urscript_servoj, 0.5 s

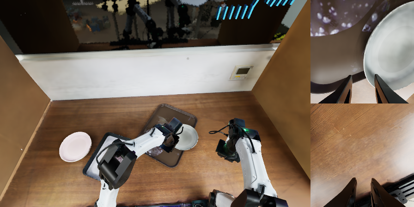R joints -19 71 59 -75 2 17, 194 -318 151, 5 -5 -100, -57 -82 1, 19. L joints -47 114 84 -41 5 -94, 302 -90 74, 16 -30 -94, 71 -63 32, 29. Camera -69 26 889, 65 -3 -76, -6 -100 -1
servoj([-0.3373, 1.2372, 1.0383, -1.3079, 0.0281, 0.2969]) # right
rq_move(202) # right
servoj([-0.8157, 1.9844, 1.4726, -0.7079, 0.0880, -1.6331]) # left
rq_move(175) # left

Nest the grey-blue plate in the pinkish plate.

rq_move(201) # right
servoj([-0.8100, 2.0423, 1.4402, -0.5925, 0.1037, -1.6257]) # left
rq_move(174) # left
